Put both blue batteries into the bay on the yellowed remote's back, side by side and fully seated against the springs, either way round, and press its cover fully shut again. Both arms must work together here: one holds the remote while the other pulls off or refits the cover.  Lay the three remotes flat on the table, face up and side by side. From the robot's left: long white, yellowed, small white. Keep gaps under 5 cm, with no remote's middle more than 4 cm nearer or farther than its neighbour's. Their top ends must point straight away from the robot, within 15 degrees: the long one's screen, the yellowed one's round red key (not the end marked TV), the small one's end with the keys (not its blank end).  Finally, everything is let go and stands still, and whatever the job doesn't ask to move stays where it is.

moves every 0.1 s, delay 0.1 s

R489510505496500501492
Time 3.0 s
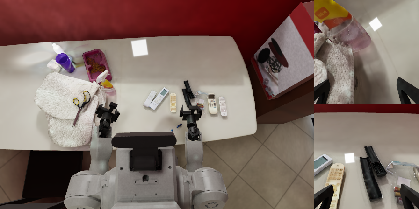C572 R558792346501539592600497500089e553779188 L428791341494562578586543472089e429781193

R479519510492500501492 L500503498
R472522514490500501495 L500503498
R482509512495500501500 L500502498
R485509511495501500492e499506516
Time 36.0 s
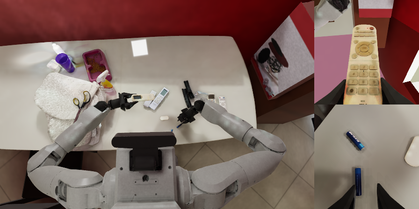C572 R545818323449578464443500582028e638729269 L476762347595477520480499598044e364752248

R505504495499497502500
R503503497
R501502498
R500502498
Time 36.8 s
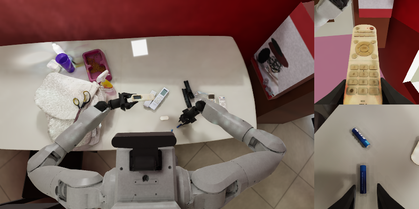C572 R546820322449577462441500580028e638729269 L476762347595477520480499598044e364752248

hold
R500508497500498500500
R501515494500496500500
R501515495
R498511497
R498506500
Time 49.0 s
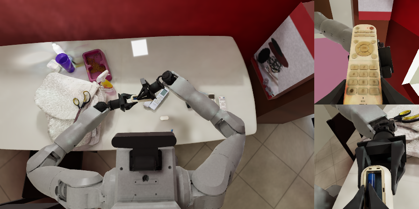C572 R476760344418537456466531589007e602748298 L475763346596479520479500598044e364752247

R523494509500501499506e511496495
R520495507500501500513 L497503502
R516499503499500500513 L498503502
R515501502499499499508 L498502501
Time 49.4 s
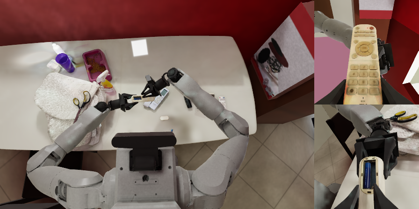C572 R483758348418537457467530589025e606746296 L476763346596478520480500598044e364752247

R512499504
R511498504
R510498504
R510497504
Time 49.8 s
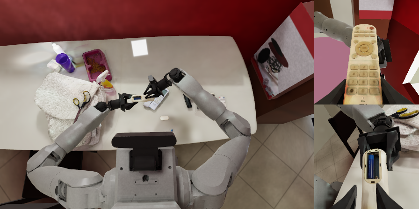C572 R486758348418538456467531589026e608745296 L475763346596478520480500598044e364752247

R511497504
R509497503
R506497503
R503497503
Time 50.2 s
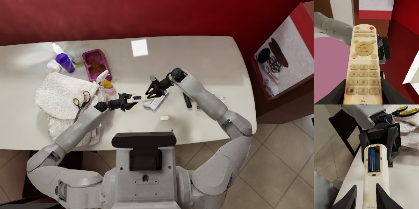C572 R489759348419538456467532589026e609744295 L475763346596478520480500598044e364752247

R502496502
R502496502
R502497502
R502498501
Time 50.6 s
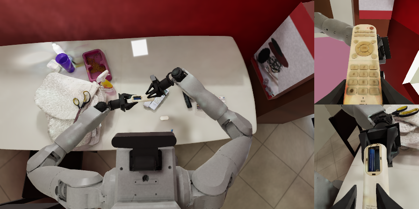C572 R489758349419538456467531589026e609744295 L475763346596478520480500598044e364752247

hold
hold
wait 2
R509500488503495499500
R519500476507490497500
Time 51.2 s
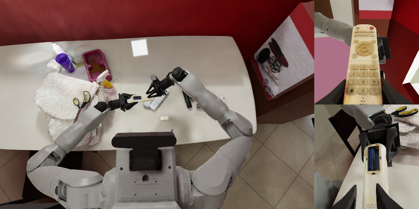C572 R490758348419538456466531589026e610743295 L475763346596478520480500598044e364752247

R520500479507492497500
R520501479508492497500
R522502475509490496500
R517502477507491496500
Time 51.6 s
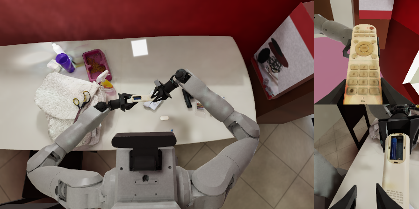C572 R498758340426546450456523587026e616739292 L475763346596478520480500598044e364752247

R518505479508491496500
R521510476510489496500
R515509479506491497500
R516513481507491496500
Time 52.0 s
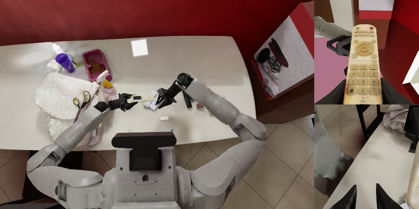C572 R506760331436555446445516582026e622735289 L475763346596478520480500598044e364752247

R517520481510488496500
R517525476511486495500
R516528479511486495500e510490495
R515531482510487495500e507491497
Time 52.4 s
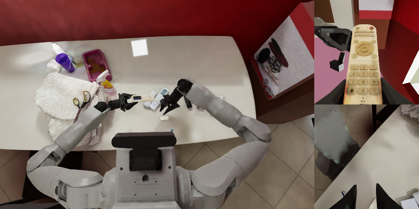C572 R514771323451567445430507571026e626733287 L475763346596478520480500598044e364752247

R514530486510488496500
R508520491507492498500
R507522490507492497500
R509529487509489496500
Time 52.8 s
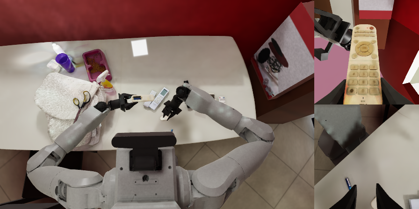C572 R518780320461575447422503563026e628731286 L475763346596478520480500598044e364752247

R507525486506491497500
R507525485505491498500e503497498
R510530487508489497500e503497498
R509523490507491497500
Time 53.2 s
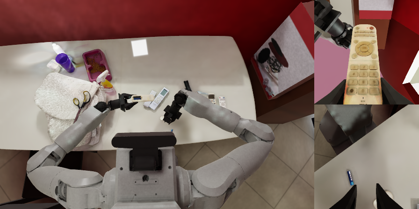C572 R523793314474583451413502549026e628732284 L475763346596478520480500598044e364752247

R507520492507492498500
R509528488509490497500
R508525486506491497500
R507526482505491497500
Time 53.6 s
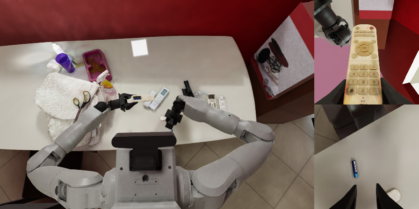C572 R527802311483589458408500538026e629732283 L475763346596478520480500598044e364752247

R507527486507490497500
R506523488506491498500
R504521488503494499500
R501518492502497500500
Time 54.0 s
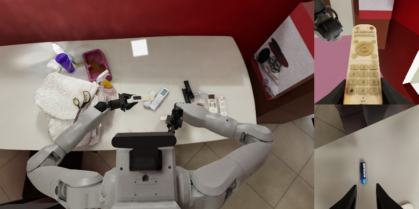C572 R530811308490593465404500527026e629734281 L475763346596478520480500598044e364752247

R500516495501498500500
R500514496
R501512497501499499500
R499510496
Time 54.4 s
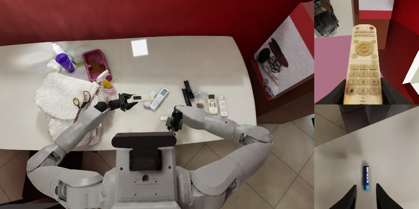C572 R531816308492594466403501526026e629735279 L475763346596478520480500598044e364752247

R498509495
R499509496500499500500
R500510497501498500500
R499508497
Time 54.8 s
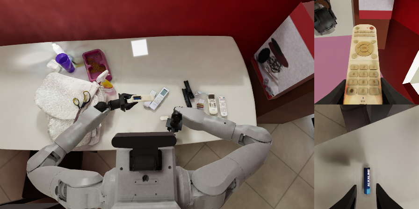C572 R531819307492594467403501524026e629736279 L475763346596478520480500598044e364752247

R499505497
R498503497
R498502498
R499502498
R499502498
R499502498
hold
